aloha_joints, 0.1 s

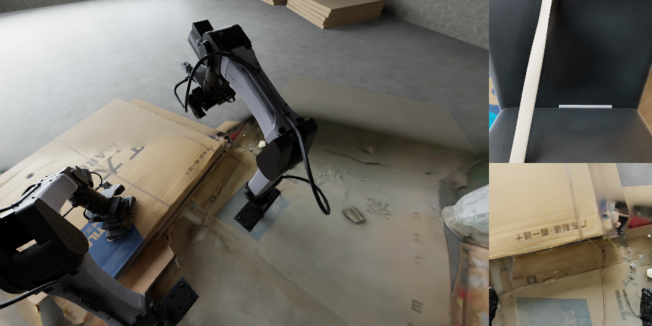R joints -15 77 99 -85 -5 -11, 272 -280 417, 47 -2 -88, -4 -100 0, 94. L joints -11 124 93 -65 1 29, 372 154 126, -12 1 -99, -64 -76 8, 75. Camera -120 1 795, 36 -42 -83, -76 -65 0
[-0.195, 2.170, 1.619, -1.136, 0.016, 0.502, 0.80, -0.254, 1.338, 1.732, -1.480, -0.094, -0.193, 1.00]

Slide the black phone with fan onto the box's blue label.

[-0.084, 2.036, 1.560, -1.106, 0.003, 0.429, 0.37, -0.254, 1.338, 1.732, -1.480, -0.094, -0.193, 1.00]
